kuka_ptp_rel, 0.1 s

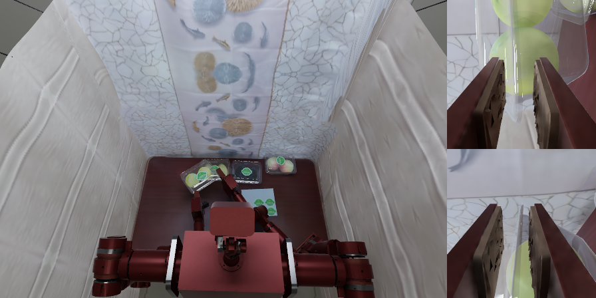R joints -75 96 50 -74 34 -9 57, 503 67 174, 81 58 4, 4 2 -100, 12. L joints 67 87 -3 -101 61 100 6, 372 171 180, 96 15 -21, -21 -4 -98, 13. Camera -130 0 1373, 54 3 -84, 3 -100 -2

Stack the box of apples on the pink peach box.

R: PTP_REL {A1 -1.22, A2 0.52, A3 1.58, A4 -1.15, A5 -0.05, A6 0.95, A7 -1.40}
R: GRIP(7.7)
L: PTP_REL {A1 -0.53, A2 -0.10, A3 -0.13, A4 -0.20, A5 -0.67, A6 -0.95, A7 0.24}
L: GRIP(8.8)
